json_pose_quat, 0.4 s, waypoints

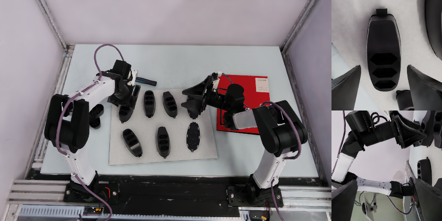R 334 -43 171, 37 93 -1, 0 -1 -100, 87. L 365 210 55, 32 -9 -94, -25 -97 0, 68. Camera -160 21 945, 49 1 -87, 2 -100 0
{"right": {"position": [0.334, -0.043, 0.171], "rotation": [0.690, -0.700, 0.131, -0.133], "gripper": 0.087}, "left": {"position": [0.365, 0.210, 0.055], "rotation": [0.024, 0.978, -0.126, 0.167], "gripper": 0.068}}

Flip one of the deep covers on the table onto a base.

{"left": {"position": [0.334, 0.275, 0.116], "rotation": [0.067, 0.930, -0.321, 0.167]}}
